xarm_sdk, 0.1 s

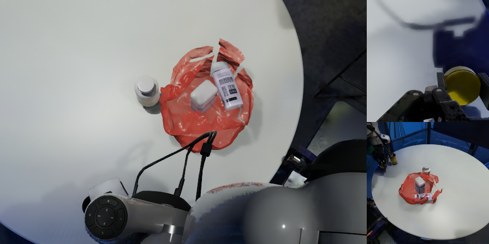R 436 221 34, -2 0 -100, -26 97 1, 40. Camera 314 199 1184, 14 -21 -97, -83 -56 0
arm.set_servo_cartesian([435.7, 221.1, 34.2, 179.5, -1.1, -165.1])
arm.set_gripper_position(384)

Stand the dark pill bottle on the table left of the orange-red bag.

arm.set_servo_cartesian([445.5, 225.6, 19.3, 180.1, -0.1, -165.6])
arm.set_gripper_position(0)
